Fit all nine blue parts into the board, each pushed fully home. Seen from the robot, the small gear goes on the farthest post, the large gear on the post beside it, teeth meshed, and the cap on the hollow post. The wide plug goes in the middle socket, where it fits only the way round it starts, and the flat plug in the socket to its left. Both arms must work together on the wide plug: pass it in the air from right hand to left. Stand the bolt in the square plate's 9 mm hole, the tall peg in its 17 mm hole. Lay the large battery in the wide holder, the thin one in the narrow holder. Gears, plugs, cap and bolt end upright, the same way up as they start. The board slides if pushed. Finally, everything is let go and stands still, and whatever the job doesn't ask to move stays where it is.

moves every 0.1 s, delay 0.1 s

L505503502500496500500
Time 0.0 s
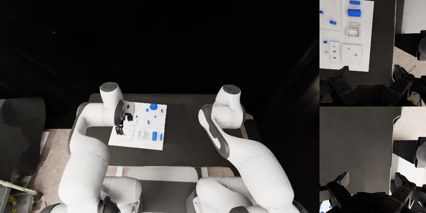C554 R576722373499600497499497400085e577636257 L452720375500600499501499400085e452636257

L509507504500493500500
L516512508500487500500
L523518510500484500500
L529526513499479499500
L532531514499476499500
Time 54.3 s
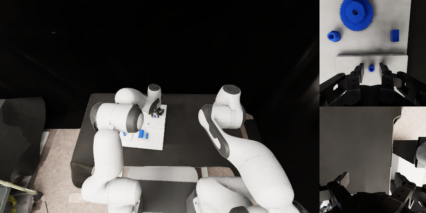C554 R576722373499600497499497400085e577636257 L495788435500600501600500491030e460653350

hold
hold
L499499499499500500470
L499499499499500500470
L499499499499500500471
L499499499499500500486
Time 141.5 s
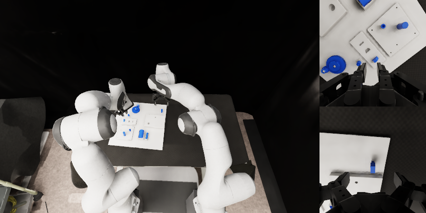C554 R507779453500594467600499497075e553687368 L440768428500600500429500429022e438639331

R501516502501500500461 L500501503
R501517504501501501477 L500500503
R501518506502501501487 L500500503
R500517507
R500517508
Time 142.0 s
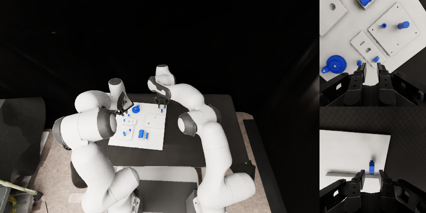C554 R507782451501594466600498497028e553687368 L440769429500600500429500429022e438639331

R500518508
R500517509
R500518509
R500518510
R500516510
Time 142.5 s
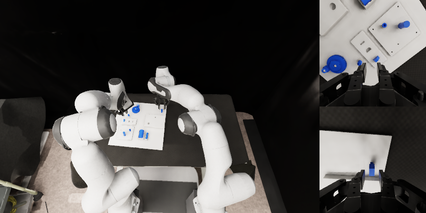C554 R507785451501594466600498497028e553688368 L440769429500600500429500429022e437639331

R500514510
R500511510
R500510510
R500510510
R500510510
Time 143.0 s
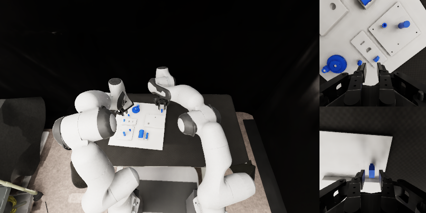C554 R507786451500594466600498497028e553688368 L440769429500600500429500429022e437639331

R501509509
R501507507
R500504506
R499500505
R498498503
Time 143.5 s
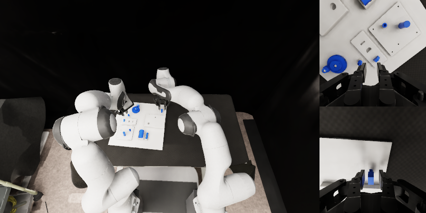C554 R508789453499595468600499496028e553690369 L440769429500600501429500430022e438639331

R498498501
R499498499
R499499497
R499500497
R499500497
R499500497
R500499497
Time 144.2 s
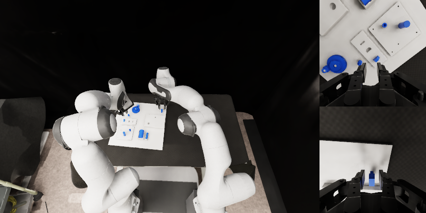C554 R507789454499595468600500496028e553691369 L440769429500600501429500429022e438639331

R500499498
hold
hold
hold
R501499500500500500472 L500500499500500500506
R501499500500500500472 L500500499500500500506
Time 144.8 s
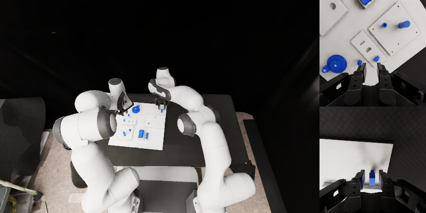C554 R507789453499595468600500497027e553691369 L440769429500600501429500429022e438639331

R501499500500500500475 L500500499500500500506
R501499500500500500489
R501499500500500500489
R501499500500500500489
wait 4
R500493500500501500490 L501496500501504499500
R500486499500502500490 L502492500502507499500
R496477497500507500490 L506488499504512498500
R493470495500512500490 L510484498505516497500
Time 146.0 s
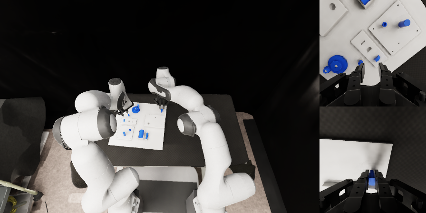C554 R507787454499595468600499496011e553690369 L440768429500600502427501432028e438639331

R484465487500518500490 L516481495506519496500
R476465479499522501490 L519479493507521496500
R467469471498524502490 L522480492508523497500
R462475468499525502490 L523482491508524497500
R462482468499523502490 L524485491509524498500
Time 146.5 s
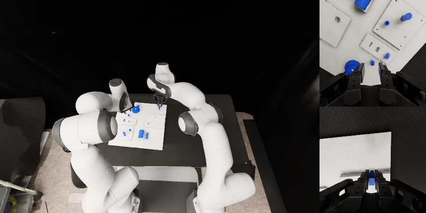C554 R502776452495595470597498477011e553682366 L447764431505599510412509454028e440637327

R465488469499521502490 L524487491509524499500
R471492472498519502490 L524489492510524499500
R475494476498517502490 L524489492510524500500
R479495480499513503490 L524490492510524500500
R481496483499510503490 L523491493510524501500
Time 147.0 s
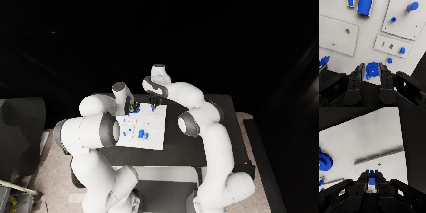C554 R491772444489595471591497458011e551673362 L458761430511597520402514485028e443635323

R485497486499507503490 L523492493511523502500
R489498489499506503490 L523492493511523502500
R491498492500506503490 L523493493511523503500
R492499493500506503490 L523494494511523504500
R492498493500505503490 L521495494511522504500
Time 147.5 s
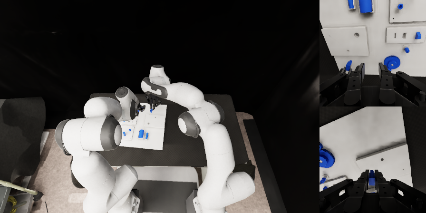C554 R489771441488595471590498456011e551671360 L468759430517594530402512517028e445634321

R493498493500505503490 L520496495511520504500
R495498494499504502490 L518497495510518504500e490500499
R497498495499503501490 L516498496509516503500e486502502
R498499497 L515500498507512502500
L514503500504508500500
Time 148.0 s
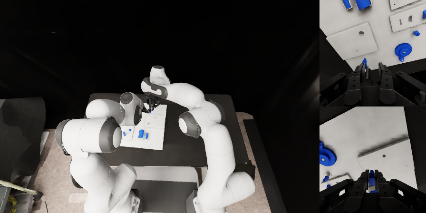C554 R487770440485594471588499452011e551669359 L476758428519591538409502542028e445633321

L514504501502506499500
L515504501501504499500
R500501502 L511504502501503499500e488505509
R500501502 L508506502e487506511
R500501502 L504508502
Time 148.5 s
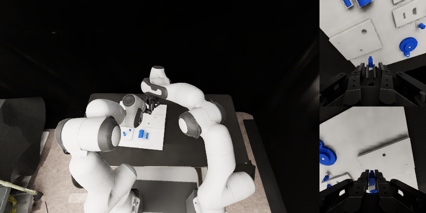C554 R487770439485594471588499452011e551668359 L481759428520590540412498548028e444634322

L501510503
L501509503
L503507503
L504503503
L504501503
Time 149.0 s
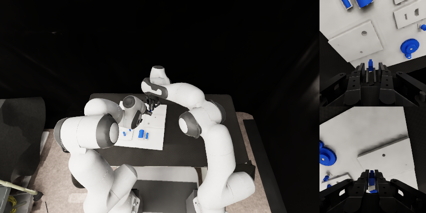C554 R487770439485594471587499451011e552668359 L480762428521589540412499548028e442635324

L503500504
L502500504
L502500504
L501500504
L501500504
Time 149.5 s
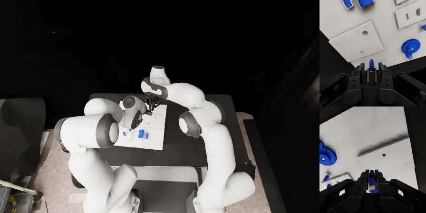C554 R487770439485594471587499451011e552668359 L481762428521589540412499548028e441635325

L501500503
hold
hold
hold
hold
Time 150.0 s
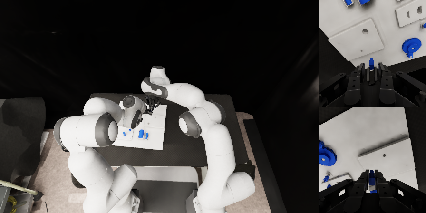C554 R487771440484594471587499451011e551669359 L481762429522589540412500548028e440636326

hold
hold
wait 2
L500504502
L502509505
L504512507
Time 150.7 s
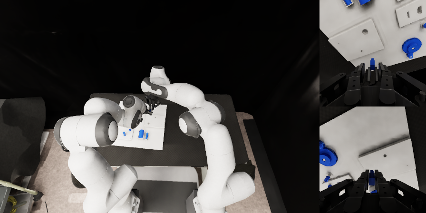C554 R487771440484594471587500451011e551669360 L481762429522589540412500548028e441636326

L507514509
L507510508
L506510508
L505509508
L504507508
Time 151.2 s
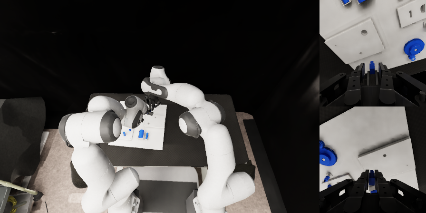C554 R487771440484594471587499451011e551669360 L482767431521590539412499548028e443638331

L504507508
L505507508
L505505507
L505505507
L504504506
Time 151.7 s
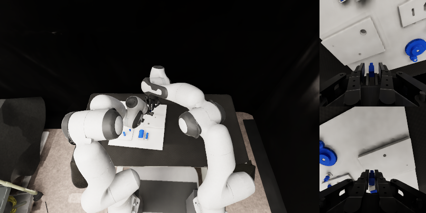C554 R487771440484594471587499451011e551669360 L483770432521590539413499548028e443640334

L503502506
L503501505
L502500504
L502499504
L502499503
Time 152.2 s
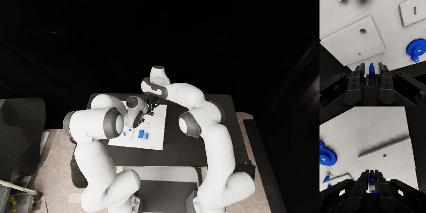C554 R487771440484594471587499452011e551669360 L483771433521590538413499548028e444641335

L502499503
L502499503
L501500502
hold
hold
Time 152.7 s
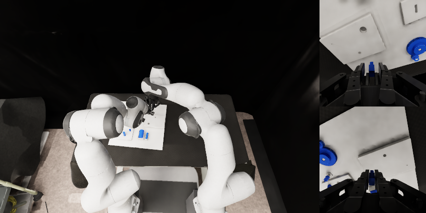C554 R487771440484594471588499452011e551669360 L484770434522589540412500548028e443641336

hold
hold
hold
L500499500499501500472
L500499500499501500472
L500500500499501500473
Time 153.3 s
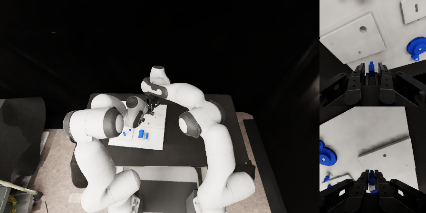C554 R487771440484594471588499452011e551669360 L484770434522589540412500548020e443641336

L499500499499501500488
L499500499499501501489
L499500499499501501489
L499500499500501501489
hold
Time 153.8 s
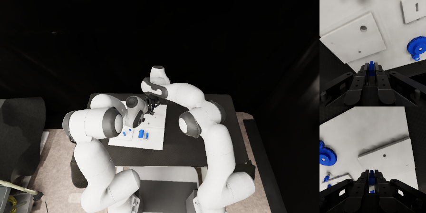C554 R487771440484594471588499452011e551669360 L484770434522589539412501548011e443641336

hold
hold
hold
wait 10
R500500500501500500517
R500500500501500500517
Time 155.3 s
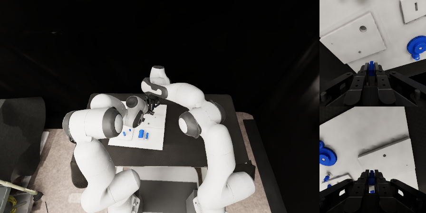C554 R487771440484594471588499452011e551669360 L484770434522589539413500549011e443641336

R500500500501500500517
R500500499500500500507
L502499499
L503499499
L503499499
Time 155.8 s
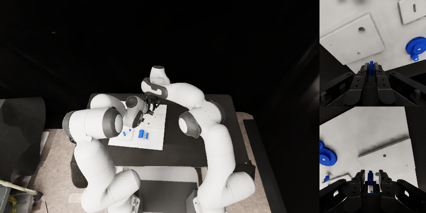C554 R487771440484594471588499452028e551669360 L483771434522589539413500549011e443641336

hold
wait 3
R505494506
R509487512
R524485513504500497500
R538485512508500495500
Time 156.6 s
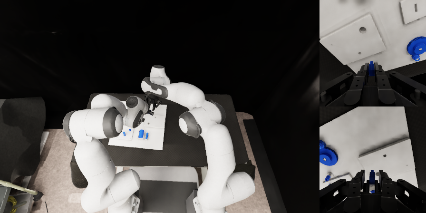C554 R488769441484595472587500452028e552668359 L484771434522589539413500549011e443641336

R535489508507500495500
R540493501508500494500 L493499498499497500490
R545497496510500493500 L485499496498495501490
R543499494510500493500 L482499496498495502490
R546499492510500493500 L470500493497492503490
